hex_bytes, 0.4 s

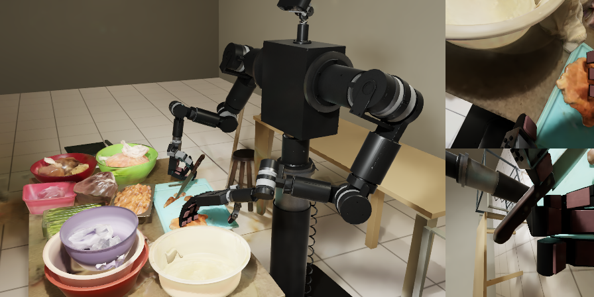R -142 827 1936, 22 50 -84, 28 79 54, 0, tips -18 94 159, -26 127 155, -16 94 83, -13 113 60. L -11 859 1487, 20 61 77, 86 -48 15, 117, tips -35 -91 164, 57 -215 209, 53 -241 183, 46 -262 153. Base. Camera 926, 0 34 94, 100 0 0

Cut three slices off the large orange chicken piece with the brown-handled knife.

74068B87A84D8AC840FFF80080080080080080080080080080080080080080080080080080009B800800800800800800800800800800800800800800800
